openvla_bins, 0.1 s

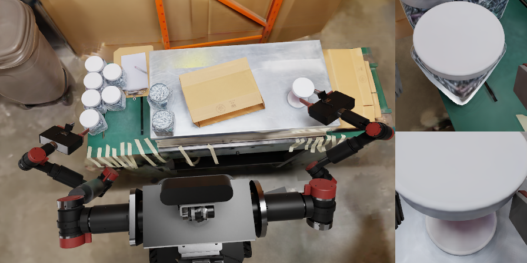R 469 -148 1126, -43 -48 76, 84 -51 15, 67. L -539 -16 1223, 28 -45 84, 93 36 -12, 70. Camera 1303, 0 -30 -96

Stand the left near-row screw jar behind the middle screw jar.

127 127 127 128 128 128 182 128 128 128 128 128 128 255
